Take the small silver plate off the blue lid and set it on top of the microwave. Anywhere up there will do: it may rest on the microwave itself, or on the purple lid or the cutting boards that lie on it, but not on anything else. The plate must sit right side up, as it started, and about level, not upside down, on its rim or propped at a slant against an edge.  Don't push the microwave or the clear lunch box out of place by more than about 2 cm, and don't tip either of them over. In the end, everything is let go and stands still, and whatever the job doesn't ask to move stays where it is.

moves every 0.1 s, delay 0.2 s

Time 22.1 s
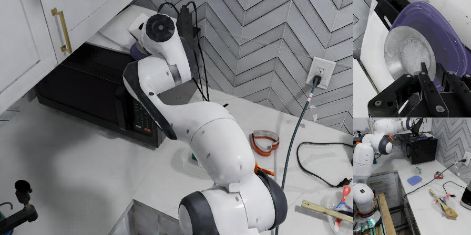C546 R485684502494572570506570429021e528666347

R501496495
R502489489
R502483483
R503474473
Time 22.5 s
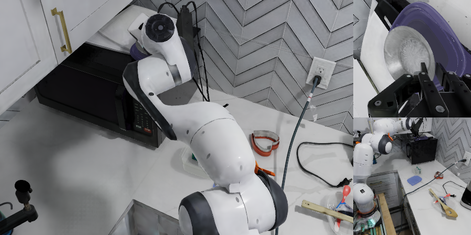C546 R485683501494571570507570429021e528665345

R505468465
R506465458497500501540
R506465454496500501540
R505471458496499501540
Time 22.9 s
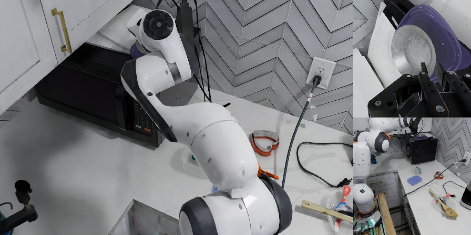C546 R485673494495570572506572431025e529661339

R503477463496498501540
R501487472496498501540
R499494480496497500536
R497501488496497500527
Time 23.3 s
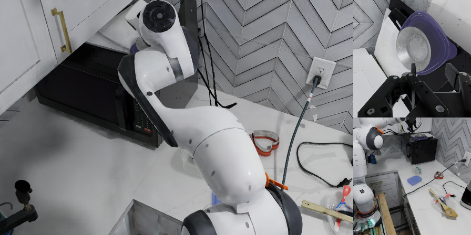C546 R487663484496570572504572430061e530656331

R496504493497496500518
R496505495497496501509
R496504496497496501500
R495502497497496501500
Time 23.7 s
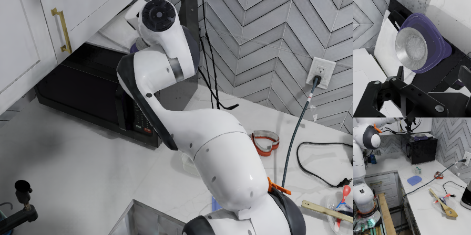C546 R488662482497570571505571430088e530655328

R495501497498496501500
R496501498498497500500
R498500499
hold
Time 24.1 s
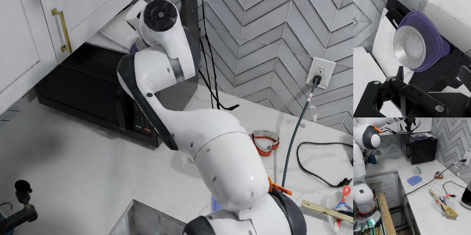C546 R487663481495571570505570429088e530654328

hold
R500498501
R500498501
R500498502
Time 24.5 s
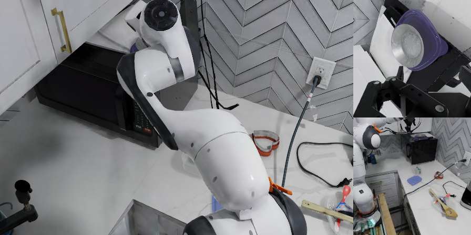C546 R487663480494572569507569428088e530654328

R500499502
R499499502
R499500502
R499501502
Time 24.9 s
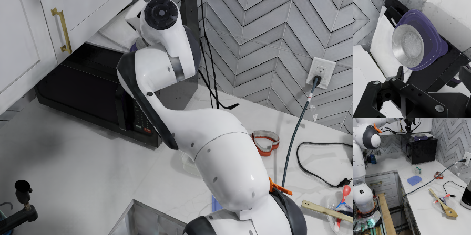C546 R487663480495572569507569428088e530655328

R499501502
R499501502
R499501502
R499500502
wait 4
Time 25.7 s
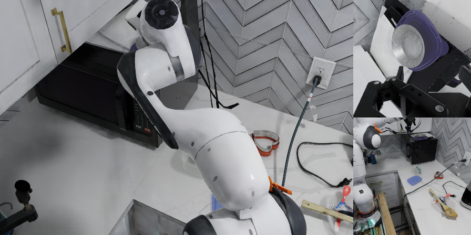C546 R487663481494572569506569428088e530655329

hold
hold
hold
hold
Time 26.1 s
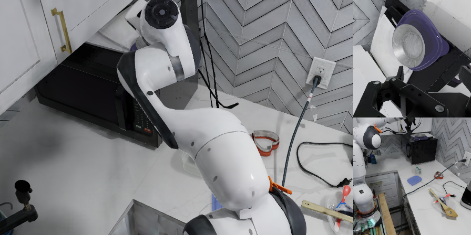C546 R487663481494572569506569428088e530655329

hold
hold
hold
hold
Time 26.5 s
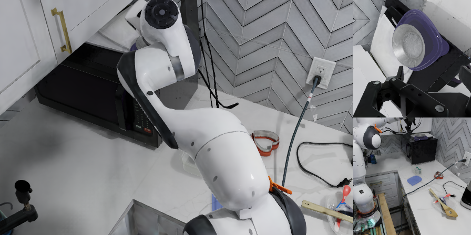C546 R487663481494572569506569428088e530655329

hold
hold
hold
hold
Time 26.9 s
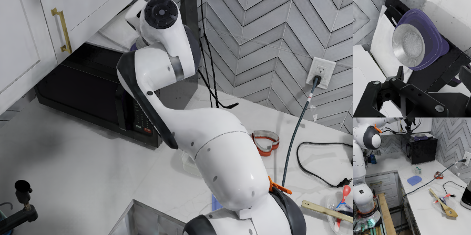C546 R486663481494572569506569428088e530655329

done
